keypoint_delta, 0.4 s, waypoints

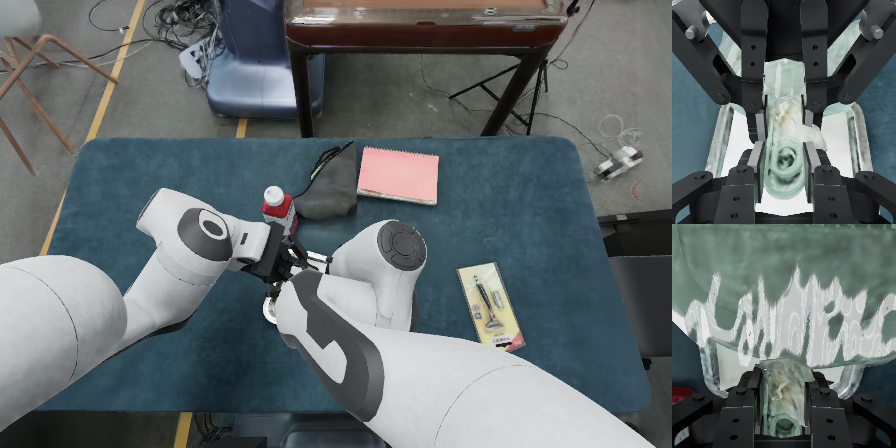R -16 733 176, -31 95 8, -23 0 -97, 22. L -53 722 185, 73 67 -17, -23 0 -97, 23. Camera 860, 0 92 39, 100 0 0

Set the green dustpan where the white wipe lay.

R504496499494499480504499523 L500501499506500522495500478
